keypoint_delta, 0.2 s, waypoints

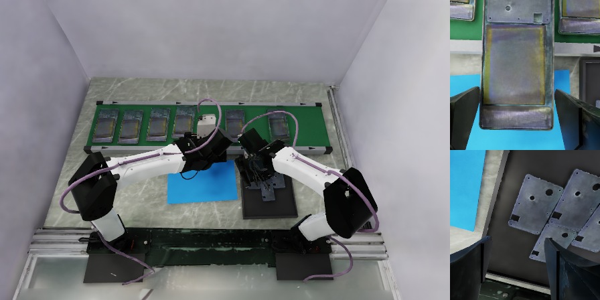R 133 902 389, -12 97 23, 93 2 38, 60. L -35 836 471, 2 67 75, 100 -4 1, 80. Camera 962, 3 87 49, 100 -3 0

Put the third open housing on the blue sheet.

R520492489504501517519497498 L500484542468488516505476513
